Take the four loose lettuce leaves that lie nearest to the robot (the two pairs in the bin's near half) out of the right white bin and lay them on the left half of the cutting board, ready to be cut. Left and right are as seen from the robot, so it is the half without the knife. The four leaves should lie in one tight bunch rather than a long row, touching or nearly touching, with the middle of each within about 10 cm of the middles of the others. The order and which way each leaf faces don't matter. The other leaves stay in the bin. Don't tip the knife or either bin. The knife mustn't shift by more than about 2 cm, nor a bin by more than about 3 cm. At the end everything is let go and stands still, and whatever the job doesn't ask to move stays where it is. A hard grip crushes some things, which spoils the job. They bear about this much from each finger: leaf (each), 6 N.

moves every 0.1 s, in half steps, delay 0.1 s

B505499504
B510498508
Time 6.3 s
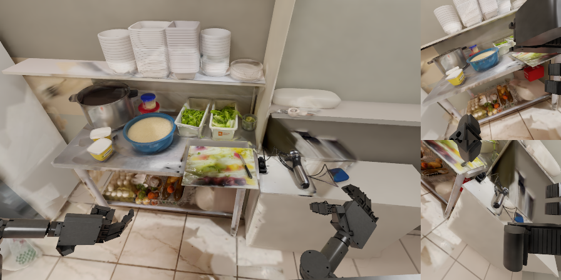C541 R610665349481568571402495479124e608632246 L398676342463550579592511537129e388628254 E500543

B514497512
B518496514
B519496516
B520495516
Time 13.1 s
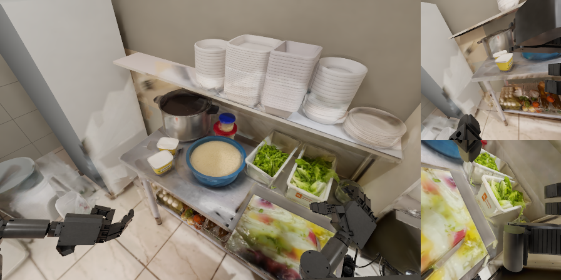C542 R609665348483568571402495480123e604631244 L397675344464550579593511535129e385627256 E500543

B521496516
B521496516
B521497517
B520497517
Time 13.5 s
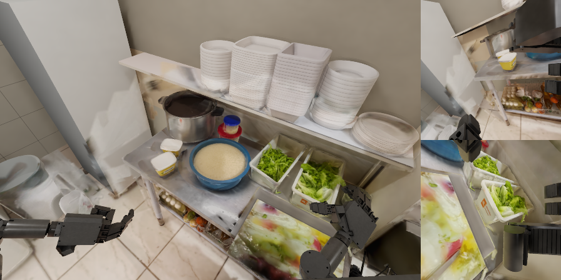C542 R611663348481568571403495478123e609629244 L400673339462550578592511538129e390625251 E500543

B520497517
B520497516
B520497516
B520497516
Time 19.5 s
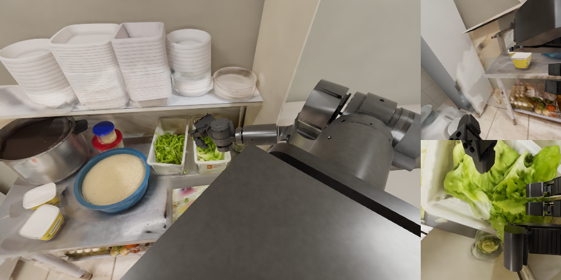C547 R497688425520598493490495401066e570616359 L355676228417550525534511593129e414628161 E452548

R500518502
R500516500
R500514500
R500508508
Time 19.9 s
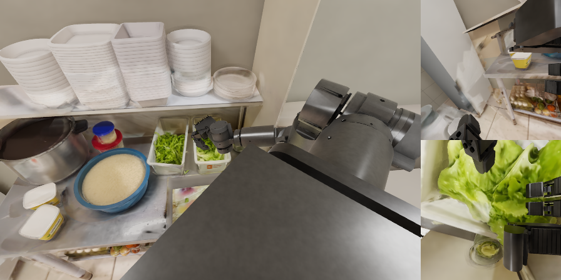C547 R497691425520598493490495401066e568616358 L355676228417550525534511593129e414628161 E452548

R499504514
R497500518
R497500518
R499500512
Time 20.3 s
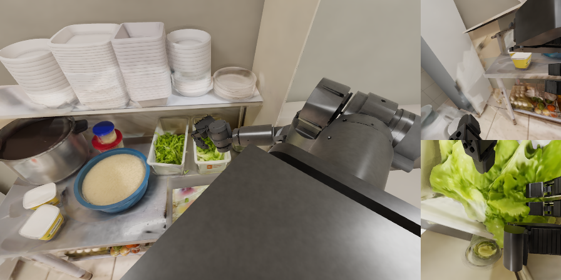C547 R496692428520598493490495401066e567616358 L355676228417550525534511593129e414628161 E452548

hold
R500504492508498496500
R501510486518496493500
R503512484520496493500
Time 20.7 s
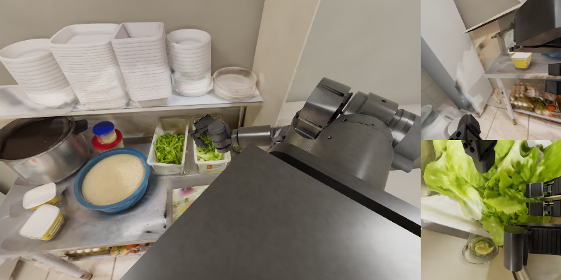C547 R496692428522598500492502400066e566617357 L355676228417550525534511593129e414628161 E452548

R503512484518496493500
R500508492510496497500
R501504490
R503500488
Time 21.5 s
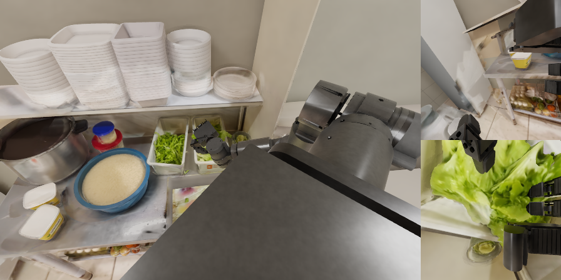C547 R496694422524597508494510401066e566621351 L355676228417550525534511593129e414628161 E452548

R500500492
R502500494
hold
hold
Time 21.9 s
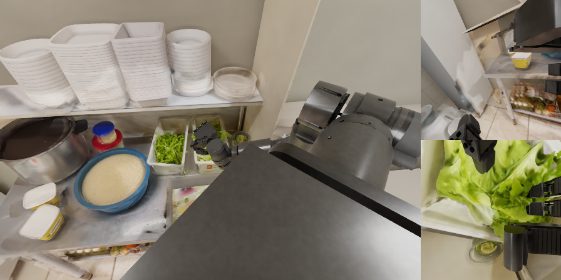C547 R497694421524597508494510401066e566621351 L355676228417550525534511593129e414628161 E452548

R500500504
R500500508
R500502506
R498502504
R500502504
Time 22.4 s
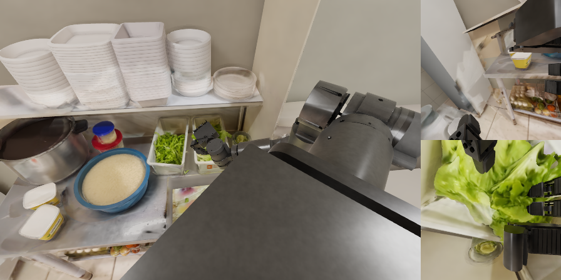C547 R497695422525597508494510401066e566621351 L355676228417550525534511593129e414628161 E452548

R500500506
R500500506
hold
R500502500
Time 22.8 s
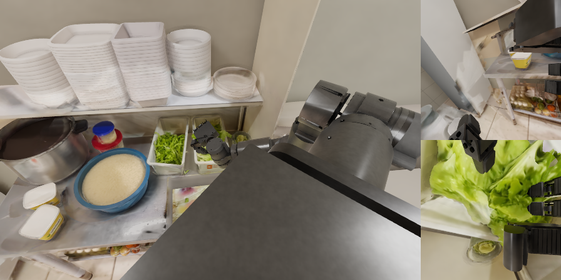C547 R497695423525597508494510401066e566621352 L355676228417550525534511593129e414628161 E452548

R500504500
R500504500
R498504502
R500506502
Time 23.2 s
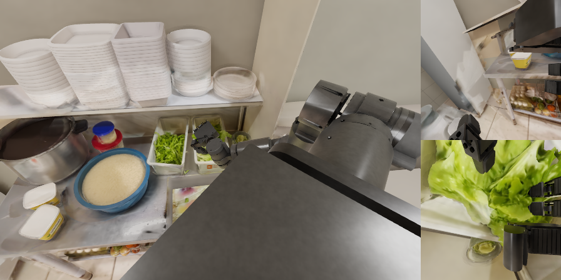C547 R497695424525597509494510401066e565621351 L355676228417550525534511593129e414628161 E452548

R500506500
R500504500
R500504500
hold
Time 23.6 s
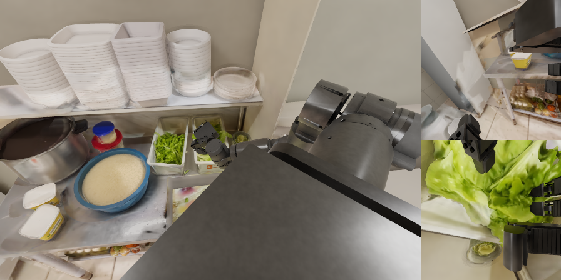C547 R497696424525597509494510401066e564621351 L355676228417550525534511593129e414628161 E452548

hold
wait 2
R500500500500500500495
R500500500500500500495
R500500500500500500493
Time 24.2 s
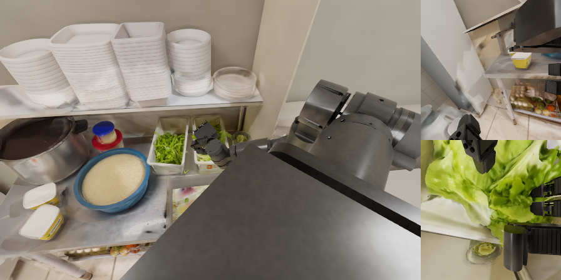C547 R497696424525597509494510401061e564621351 L355676228417550525534511593129e414628161 E452548

R500500500500500500495
R500500500500500500496
R500500500500500500493
hold
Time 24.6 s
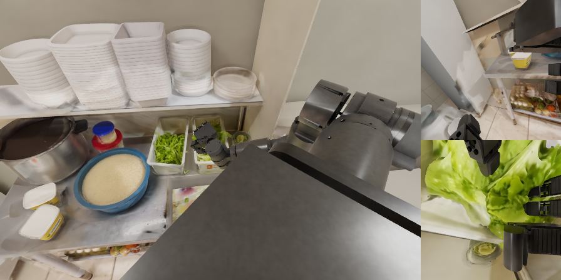C547 R497696424525597509494510401047e564621351 L355676228417550525534511593129e414628161 E452548

hold
hold
hold
hold
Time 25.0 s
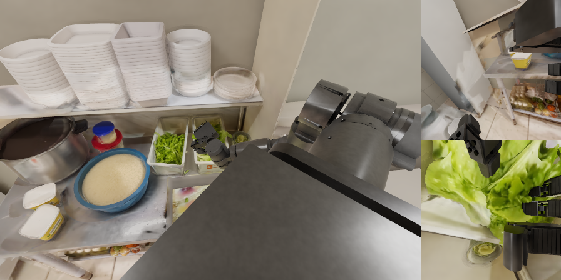C547 R497696424525597509494510401048e565621351 L355676228417550525534511593129e414628161 E452548

R500490500
R500480500
R498474500
R500474500
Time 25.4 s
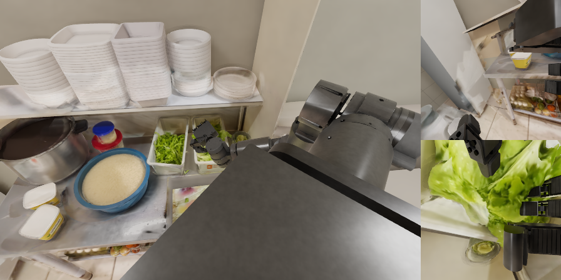C547 R496693423524597509495510401048e566621352 L355676228417550525534511593129e414628161 E452548

R500474500
R502472500
R502476500
R500478498
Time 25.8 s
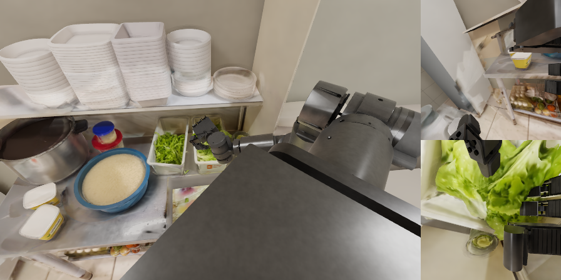C547 R496687423524597509495510401048e569619354 L355676228417550525534511593129e414628161 E452548

R500474498
R500472498
R500474496
R500484498
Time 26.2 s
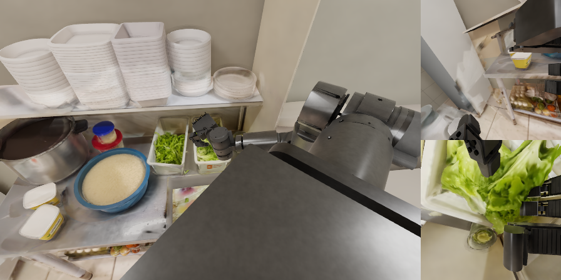C547 R496681423524597509495510401048e571618355 L355676228417550525534511593129e414628161 E452548

R503488490
R503486480
R503484478
R503484476
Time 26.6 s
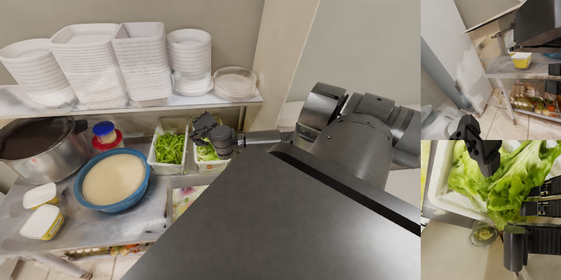C547 R497678420524597509494510401048e573618355 L355676228417550525534511593129e414628161 E452548

R503484478
R503490486
R503492484
R503490478
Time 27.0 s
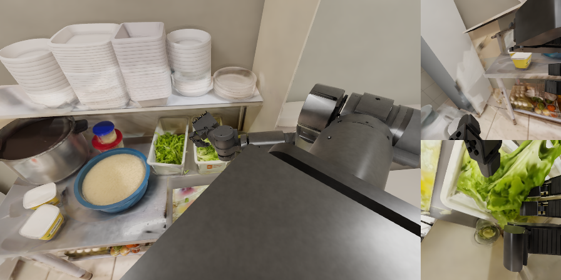C547 R497676416524597508494510401048e576619354 L355676228417550525534511593129e414628161 E452548

R503488476
R503488476
R503490478
R503492484
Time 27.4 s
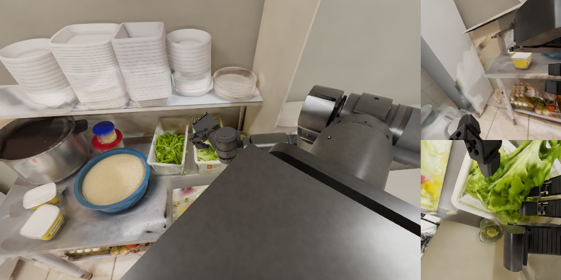C547 R498673411524597508494510401048e577619353 L355676228417550525534511593129e414628161 E452548

R503492484
R503492484
R503494484
R501494486
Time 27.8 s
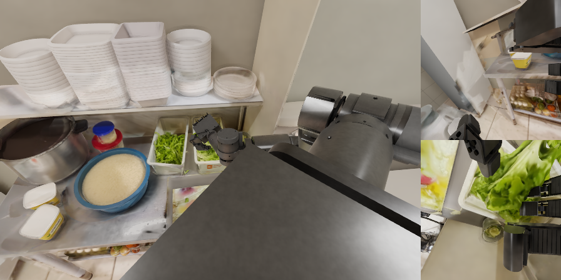C547 R499671408524597508494510401048e578620351 L355676228417550525534511593129e414628161 E452548

R501494486
R503494488
R503496490
R501496490
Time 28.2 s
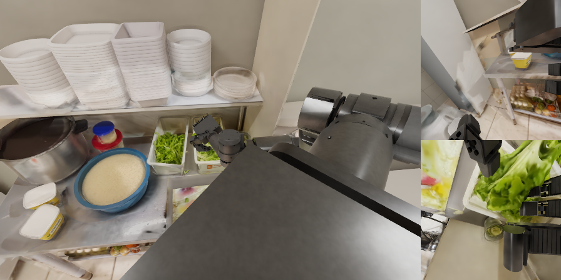C547 R499670405524597508494510401048e579620351 L355676228417550525534511593129e414628161 E452548

R500496492
R500498496
R500490494
R503478488
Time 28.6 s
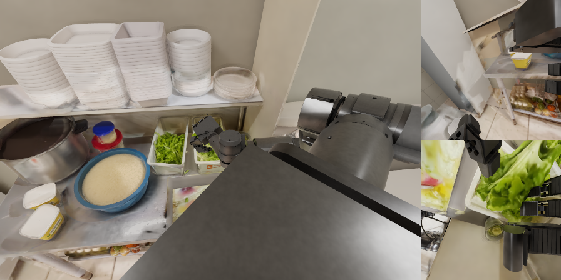C547 R499669404524597509494510401048e579620350 L355676228417550525534511593129e414628161 E452548

R503476488
R500490494
hold
hold
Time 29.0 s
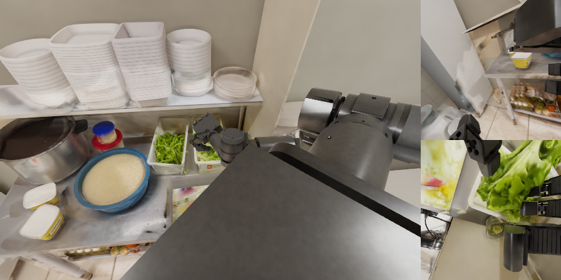C547 R499666402524597508494510401048e579621350 L355676228417550525534511593129e414628161 E452548

hold
R495502488e492504498
R482508455500500498500e479512489
R470508420498498496500e463522478
R463502400498496498500e455524470
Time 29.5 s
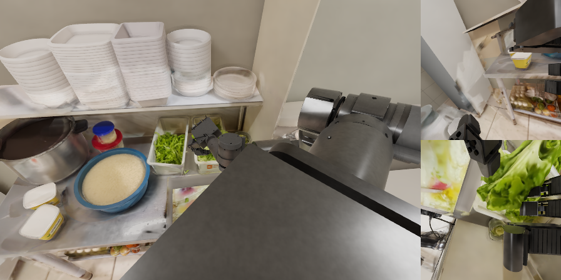C547 R496668393526596508495510401048e575623347 L355676228417550525534511593129e414628161 E452548

R457492392e452524467
R465488406502498504500e455518470
R479490443e475510483
R491496478e490504493
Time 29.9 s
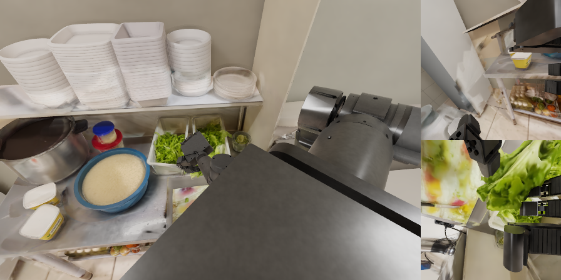C547 R489666373524597508497509400048e568626342 L355676228417550525534511593129e414628161 E452548

R498498496
hold
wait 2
R500504498e500500498
R498518492e497506486
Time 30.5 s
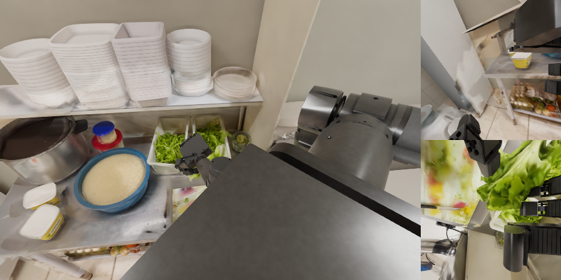C547 R489666373524597509497510401048e566627340 L355676228417550525534511593129e414628161 E452548

R497536482500504500500e492512468
R498552470502508500500e484518451
R496562460502508500500e481518441
R495568448502506500500e479518431
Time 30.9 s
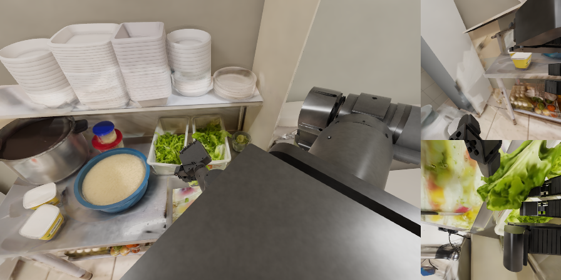C547 R488676368524597509493511401048e564630332 L355676228417550525534511593129e414628161 E452548

R493568438e478514425
R494570426e476510421
R492568417e472506418
R490560413500498498500e472500420
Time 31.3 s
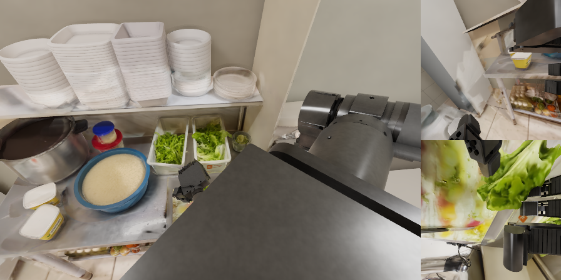C547 R487691353524597510491512401048e559632316 L355676228417550525534511593129e414628161 E452548

R490550413500494498500e474496429
R490542415498492498500e477494437
R492532427496492500500e483492449
R491520445496494500500e486494463
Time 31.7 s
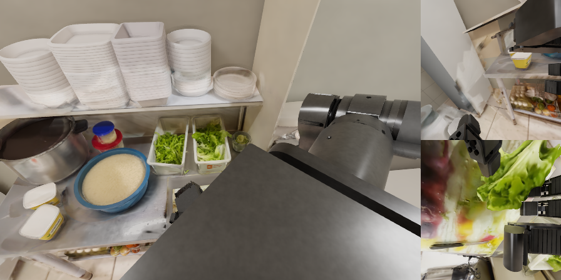C547 R484700335524597510496511401048e555631303 L355676228417550525534511593129e414628161 E452548

R494512468e489494477
R499504488e494498492
hold
hold
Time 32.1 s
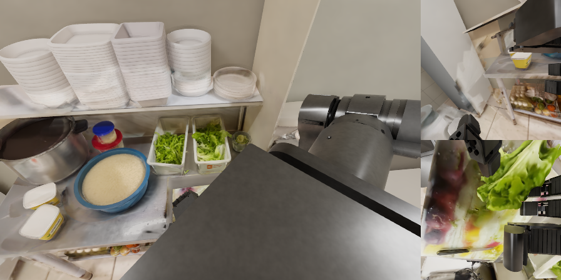C547 R484702331524597509498510401048e553631299 L355676228417550525534511593129e414628161 E452548

hold
hold
R500498500500500500540
R500498500500500500540
R500494500500500502540
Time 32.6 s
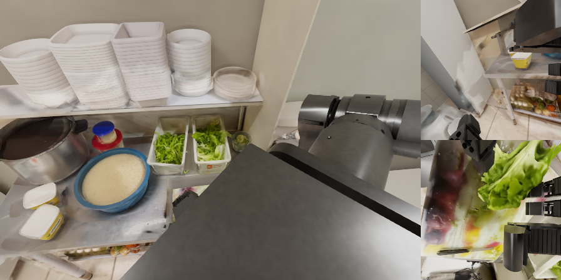C547 R484702331524597509497510401081e554631299 L355676228417550525534511593129e414628161 E452548

R500490500500500500538e515498483
R500484500500500500523e517498477
R500478500500500500506
R500474502
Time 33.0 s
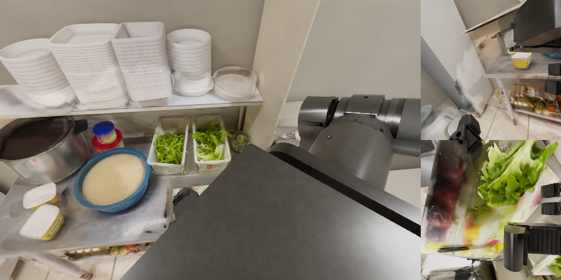C547 R484698331524597509497510401117e556630297 L355676228417550525534511593129e414628161 E452548

R500474504
R502474504498502502500
R502472504e521496479
R500472504e519494473
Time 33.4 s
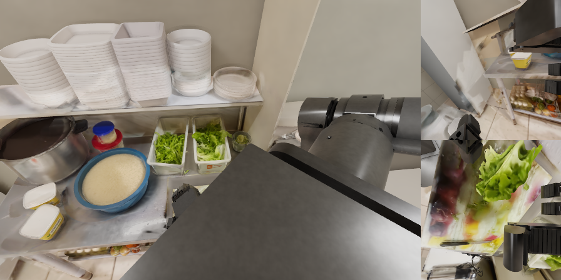C547 R484693332524597509497510401117e559631296 L355676228417550525534511593129e414628161 E452548

R500484502
R501488510
R503482518498502502500
R505480520496504502500
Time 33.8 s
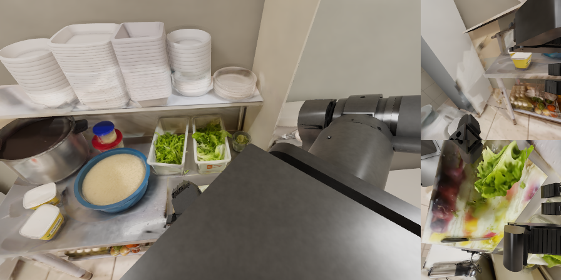C547 R484688334523597508496509400117e562630294 L355676228417550525534511593129e414628161 E452548

R505482518e514498491
R503482520496502502500e515496489
R501490512
R503494514498502502500
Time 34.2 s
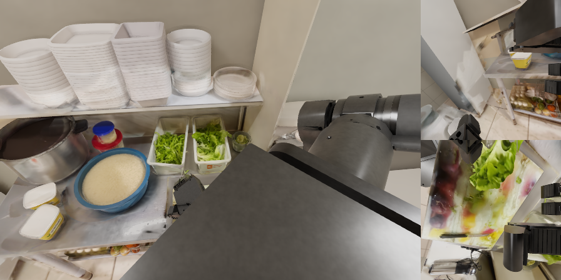C547 R485685338522597505494506400117e565630293 L355676228417550525534511593129e414628161 E452548

R505492522496502502500
R507494524496504502500
R507494526496504502500
R505492526496502502500
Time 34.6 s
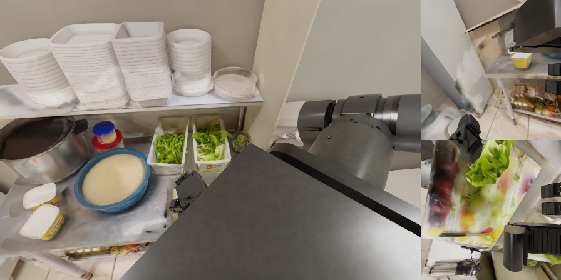C547 R487684343522598501492503400117e566630295 L355676228417550525534511593129e414628161 E452548

R503494516
R503494516498502502500
R503492522496504502500
R505492522
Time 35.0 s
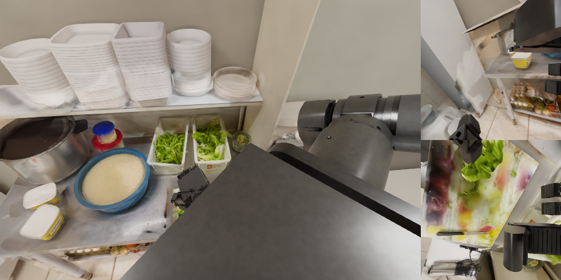C547 R487683347521598498490500401117e568631297 L355676228417550525534511593129e414628161 E452548

R505492520498502502500
R503494518498502504500
R501494516498502502500
R503494514
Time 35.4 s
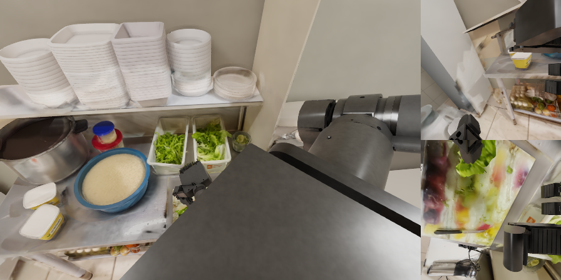C547 R488682351519598497488499401117e568631298 L355676228417550525534511593129e414628161 E452548

R501484510498502502500
R502476508
R502474506
R500472506
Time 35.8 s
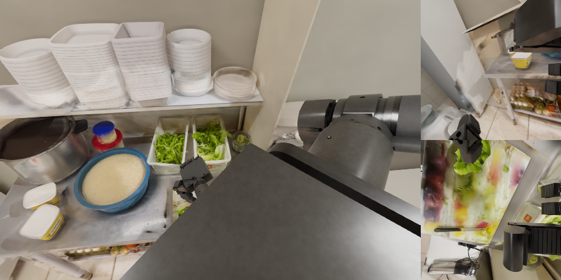C547 R488677353518598496488498401117e569631299 L355676228417550525534511593129e414628161 E452548

R500472506
R500486504
hold
hold
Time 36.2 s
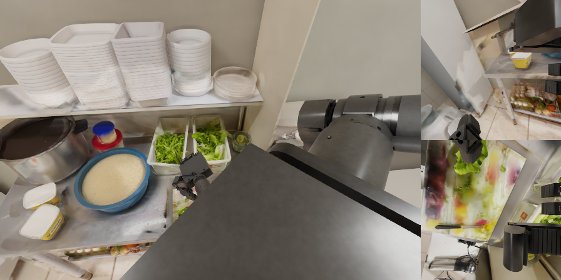C547 R488674354518598496488498401117e569631300 L355676228417550525534511593129e414628161 E452548

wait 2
R500504506498500502500e501502510
R501518520494498502500e506504536
R504532542494496502500e511506569
R509540569492498502500e513502597
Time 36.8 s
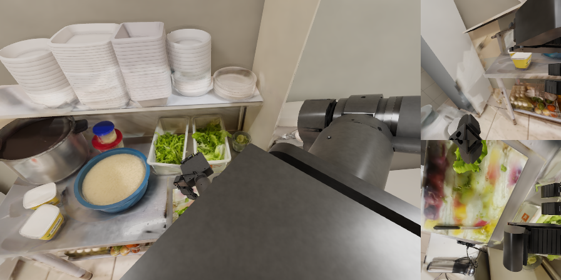C547 R489678358517598492489494401117e570631308 L355676228417550525534511593129e414628161 E452548

R515536591492502502500e512494615
R520524611492506504500e512484625
R526508621492510504500e512474621
R526494611494514506500e509468603
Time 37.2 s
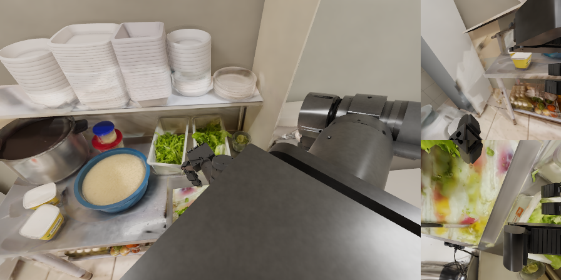C547 R493684380514598484485487402117e573629330 L355676228417550525534511593129e414628161 E452548

R522488587494512506500e508470579
R513486557498506502500e504480548
R505494522e501492518
hold
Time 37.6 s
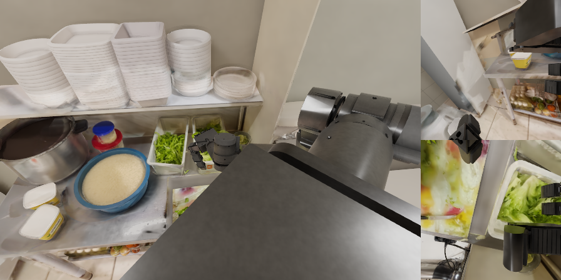C547 R496682393511598482479485403117e574625343 L355676228417550525534511593129e414628161 E452548

hold
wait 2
R495496490494510500500
R491492478488520499500
R489492475486520499500
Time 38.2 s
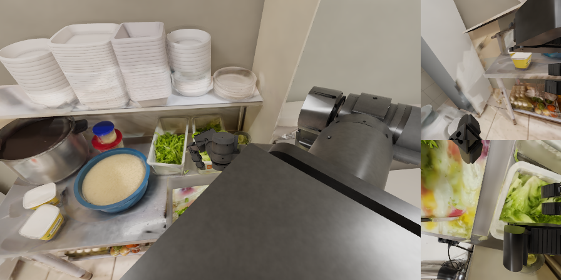C547 R495681391510597477473481406117e570626342 L355676228417550525534511593129e414628161 E452548

R489492477486520499500
R489492475486524499500
R491494478488520499500
R491502478486522501500
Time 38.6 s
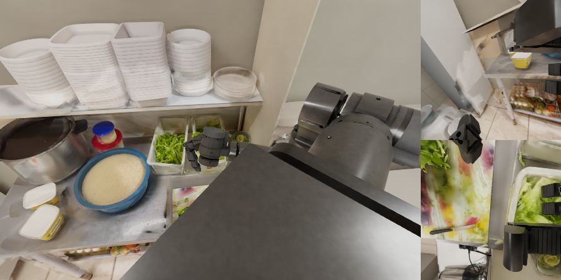C547 R494679386506594467458472413117e561627339 L355676228417550525534511593129e414628161 E452548

R491510478484524501500
R493508484490516499500
R496514494496506500500
R498524498
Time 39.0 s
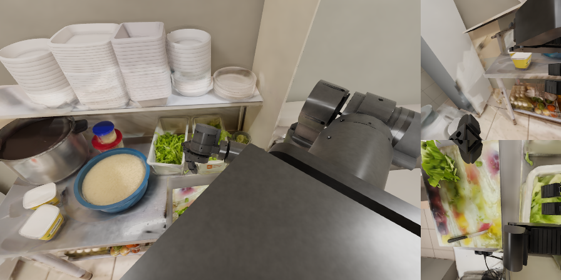C547 R492682383502591459448466422117e554627336 L355676228417550525534511593129e414628161 E452548

R498528500500502500500
R500526498
R500516498
R500510500
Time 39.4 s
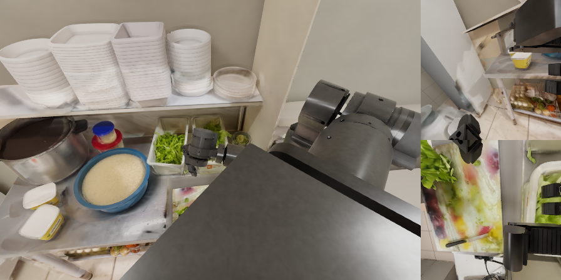C547 R492687383501591459448466422117e554627335 L355676228417550525534511593129e414628161 E452548

R500514502
R500514500
R500512500
R497506512
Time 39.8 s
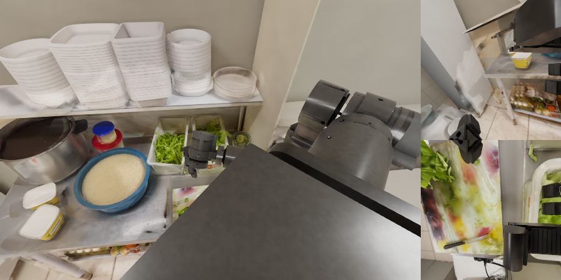C547 R492689383501591459448466422117e553627335 L355676228417550525534511593129e414628161 E452548

R497502524
R497500522
R497500524
R497500526
